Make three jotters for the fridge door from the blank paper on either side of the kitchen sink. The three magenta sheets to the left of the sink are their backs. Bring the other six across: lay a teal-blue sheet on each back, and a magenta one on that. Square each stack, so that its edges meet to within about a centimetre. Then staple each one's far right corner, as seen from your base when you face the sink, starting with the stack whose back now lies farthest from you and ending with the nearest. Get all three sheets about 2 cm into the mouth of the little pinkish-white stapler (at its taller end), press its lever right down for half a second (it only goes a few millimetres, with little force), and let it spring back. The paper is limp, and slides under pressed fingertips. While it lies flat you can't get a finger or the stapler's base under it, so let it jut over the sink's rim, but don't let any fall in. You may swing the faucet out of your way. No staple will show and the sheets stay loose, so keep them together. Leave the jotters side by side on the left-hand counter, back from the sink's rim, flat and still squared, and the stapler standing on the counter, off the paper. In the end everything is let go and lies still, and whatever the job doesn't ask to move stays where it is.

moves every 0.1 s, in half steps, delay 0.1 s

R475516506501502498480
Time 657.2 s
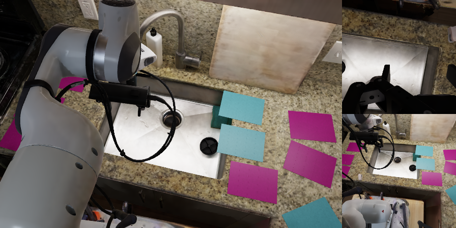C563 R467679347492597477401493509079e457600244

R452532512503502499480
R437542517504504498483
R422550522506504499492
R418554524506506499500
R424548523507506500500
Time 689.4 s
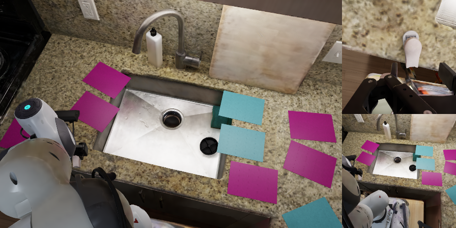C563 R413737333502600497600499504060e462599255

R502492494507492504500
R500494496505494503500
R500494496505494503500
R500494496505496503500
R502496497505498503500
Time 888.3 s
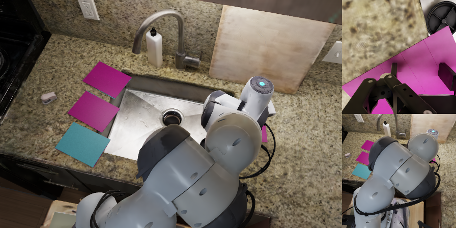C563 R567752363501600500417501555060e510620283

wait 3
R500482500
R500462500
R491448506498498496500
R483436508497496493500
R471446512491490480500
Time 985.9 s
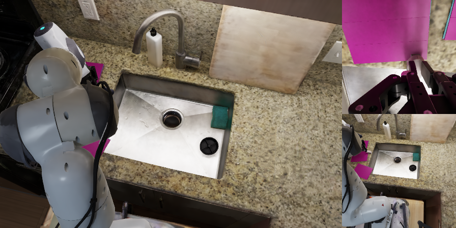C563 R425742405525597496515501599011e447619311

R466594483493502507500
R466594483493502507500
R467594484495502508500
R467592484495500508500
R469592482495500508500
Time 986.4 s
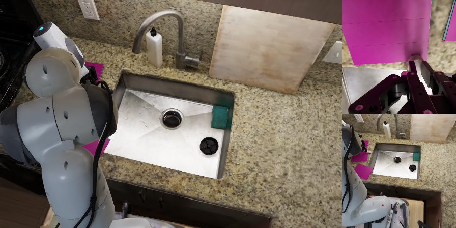C563 R424742405526596495515501599011e447620312

R469592482495500508500
R469592482495500508500
R469592482494502510500
R469592482494502510500
R469592482494502510500
R469592482494502510500
R469592482494502510500
R465604480494502510500
R462618478492502509500
R462618478492502509500
R462616478492502509500
R465614478492500509500
R465614478493500512500
R465614478493500512500
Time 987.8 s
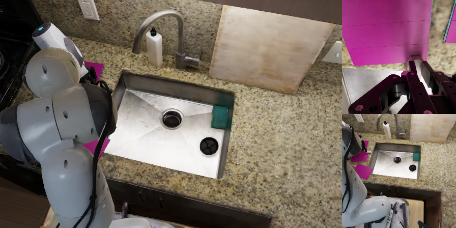C563 R424743405527596495516501599011e447620312

R465614478493500512500
R465614478493500512500
R465614478493500512500
R476580482495500511500
R487546487498500511500
R498518492501500510500
R508494495505500510500
R507484493502500511500
R506470490502500511500
R505464492502498511540
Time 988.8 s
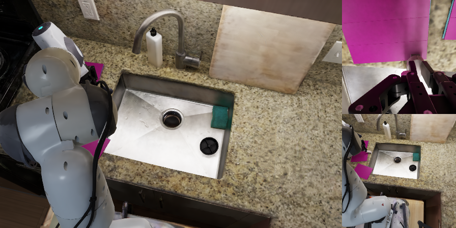C563 R425742405527596495516501599011e447619312

R497458493502498511540
R491464492501498510540
R489472488501498510540
R490478486499496509540
R489482484499496509531
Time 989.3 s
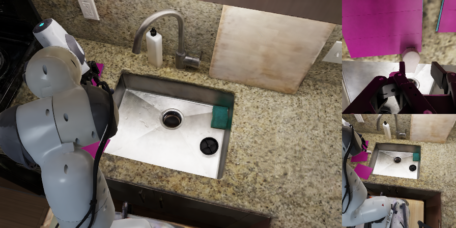C563 R426738407526596496517499599044e448618310

R489482484499496509523
R489482484499498509514
R491484487499498509506
R494488491500498507500
R498494496
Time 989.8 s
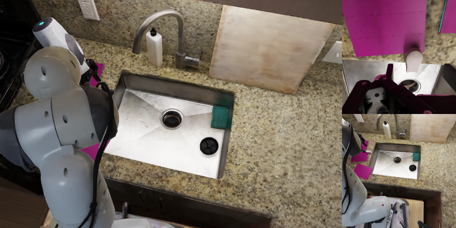C563 R425736405524597496516500599070e448617309

hold
R499504502
R498506503
R498504503
R497502505
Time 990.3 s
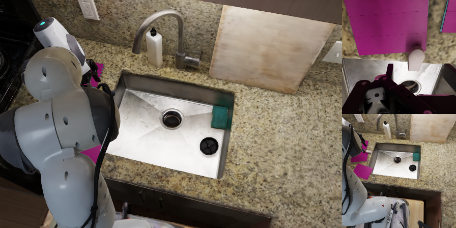C563 R425736404522597496515500599070e449616307

R498502503
R498502503
R500502504
R500502504
R500502504
R500502504
R500502504
R500502504
R500502504
R500502504
R500502504
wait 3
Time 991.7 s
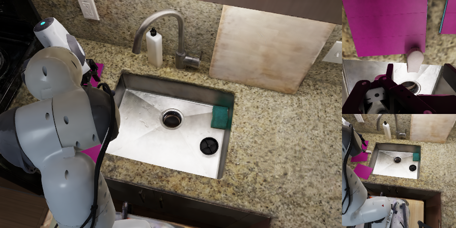C563 R425736405522598496515500599070e449616308

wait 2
R516520494503500499500
R534540488506500499500
R546560484508500498500
R556570479509500496500
R548566481509500494500
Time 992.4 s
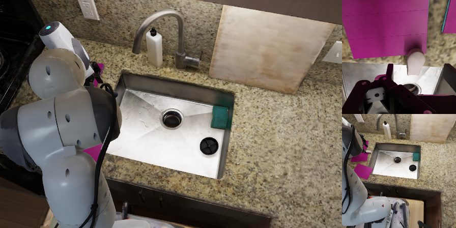C563 R428741404521598498516499599070e450617309

R534558484508500495500
R514538490506498494500
R502524494505498496500
R494514498505498496500
R488510500505498496500
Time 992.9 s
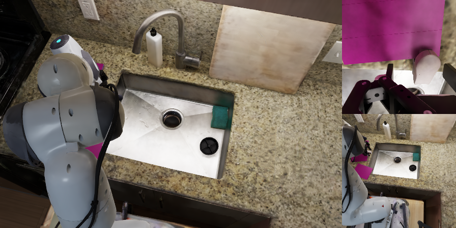C563 R432751403521598499516497599070e450618311

R484510499505498496500
R481508500503498495500
R480508502503498495500
R481508504503498495500
R480508506503498495500
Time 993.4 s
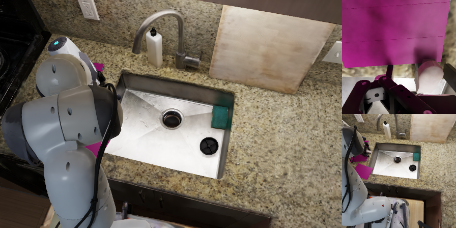C563 R429752402521598500516497599070e449619312

R481508507503498495500
R479506508503500495500
R474504507503500495500
R472504506503500495500
R472506503502498494500
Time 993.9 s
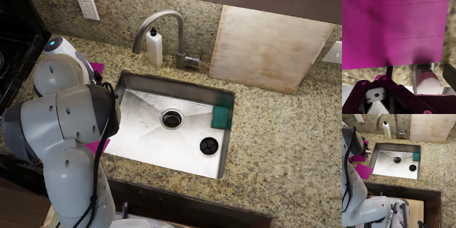C563 R425753404520598500516496599071e448620313

R472506503502498494500
R473506502502500494500
R473506502500500493500
R471506501500500493500
R495494497498500492500
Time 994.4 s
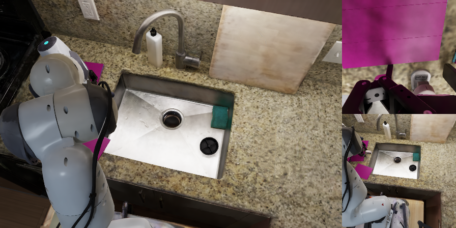C563 R420753405520598501516495599071e446621314

R518482495499500490500
R540478492497500486500
R552478493494500484500
R558476494495500482500
R545478496495498485500
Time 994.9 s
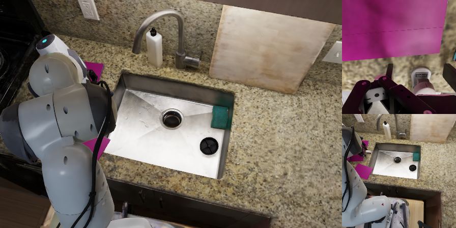C563 R421752404523597499517497599071e446622314

R541480495497496486500
R536482495497494486500
R536482495497494486500
R536482495496494488500
R536482495496496488500
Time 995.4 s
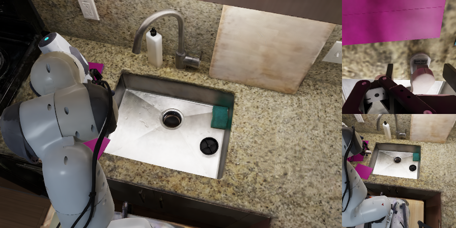C563 R427751404528596496518499598071e446622314

R536482495496496488500
R531482496496494488500
R525484497498494489500
R520486498498494492500
R518488497500494493500
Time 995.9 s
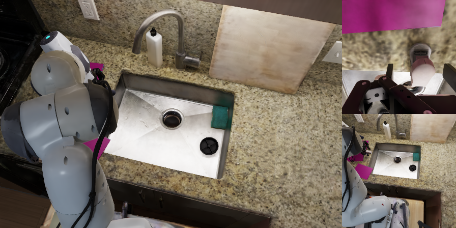C563 R430750404530595494518501598071e447622314

R517488496500494493500
R517488496500494493500
R514488497499496494500
R509490496
R505490496
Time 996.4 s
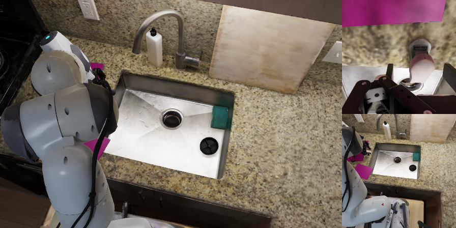C563 R432749404533594494516501599071e447622314

R499494497
R498498496
R498500496
R499502497
R500502496
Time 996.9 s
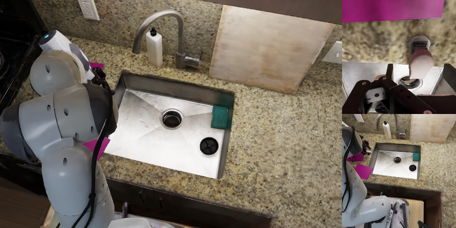C563 R432748404533594494515501599071e447621314

R500502496
hold
hold
hold
hold
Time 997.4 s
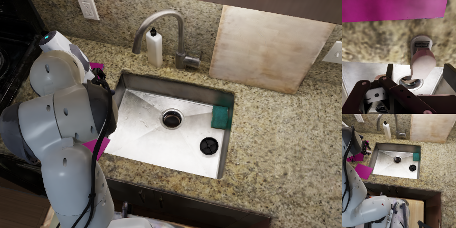C563 R432748403534594494515501599071e446621313

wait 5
R499502502500500500460
R499502502500500500460
R499502502500500500460
R499502502500500500460
R499502502500500500460
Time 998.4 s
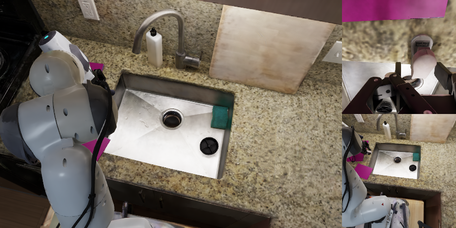C563 R432748403534594494515501599045e447621313

R499502502500500500460
R499502502500500500469
R499502502500500500475
R499502502500500500475
R499502502500500500475
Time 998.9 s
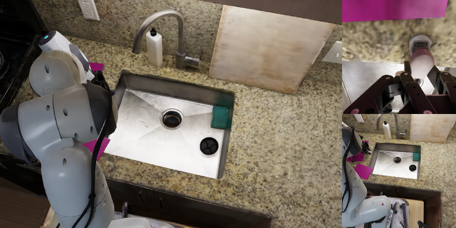C563 R432748403534594494515501599026e447621313

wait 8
R506472499
R510444495
R523438467500504500490
R534438439500508500490
R533454433497508501490
R537472415497510501490
R539482401498512503490
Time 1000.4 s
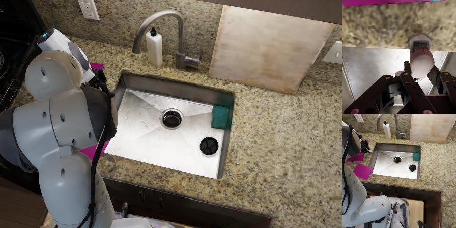C563 R435742400535594495517499599026e448616308

R537490405498512503490
R537490400500514504490
R538490399501514506490
R534488405501512506490
R536488402501512506490
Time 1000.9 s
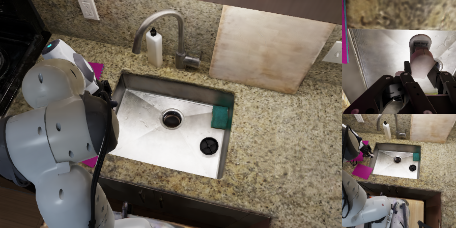C563 R442742385535593491523501597026e450610300

R537486400501514506490
R534488408503514507490
R535488404504514505490
R537488400504514505490
R532488409504512505490
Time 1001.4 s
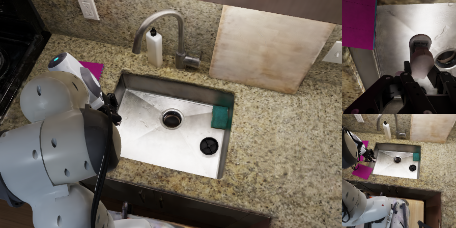C563 R448742371534593488529501596026e453605290

R534488405504512505490
R535488406504512505490
R533488414502512504490
R526496422504512505490
R518504434504510505490
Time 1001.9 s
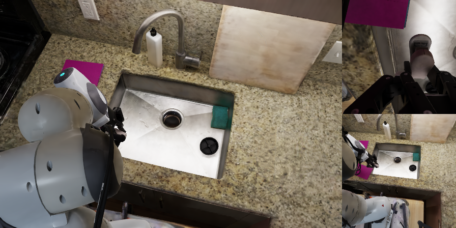C563 R454743356534593486534502594026e455601280

R510504450504508505490
R504510464502506504490
R499512476502504504490
R496516483
R498510489
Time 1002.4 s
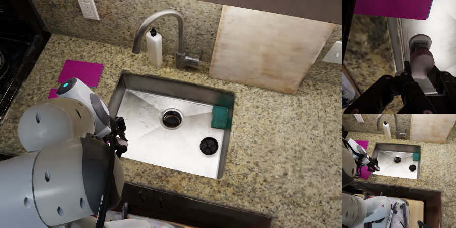C563 R455746348532594486536502593026e455600276

R498512492
R497514493
R497516493
R495520492
R495518492
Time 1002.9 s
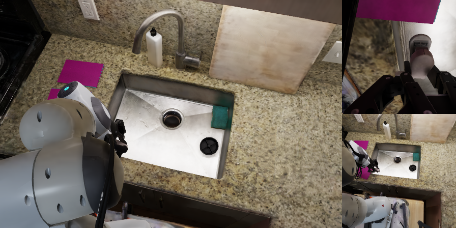C563 R455748347531594486537502593026e455601277

R498514496
R498508499
hold
hold
hold
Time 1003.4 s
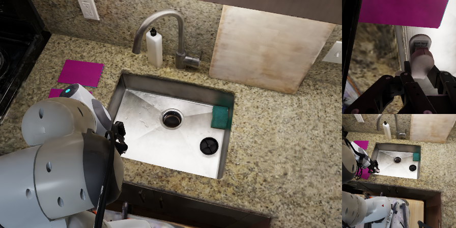C563 R454750346531594485538502593026e455601278

hold
hold
R504500498
R506500499
R504498498
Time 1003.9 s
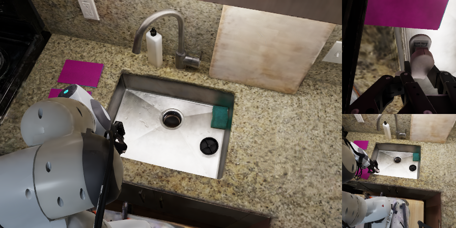C563 R454750346531594486537501593026e455601278

hold
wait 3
R494498501
R488498504
R485498505
R482500505
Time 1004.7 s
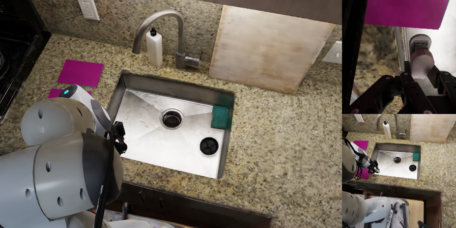C563 R454750346531594486537501593026e455601278

R480500509
R480500509
R482500510
R486500508
R489502507
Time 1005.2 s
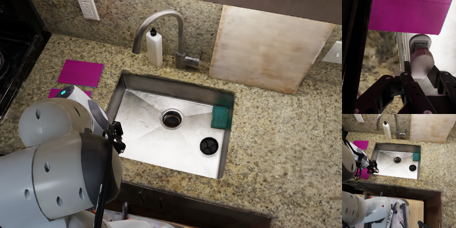C563 R452750346531594487537500593026e455601278

R489502507
R490502508
R490502508
R490502505
R492504502
R496504500
hold
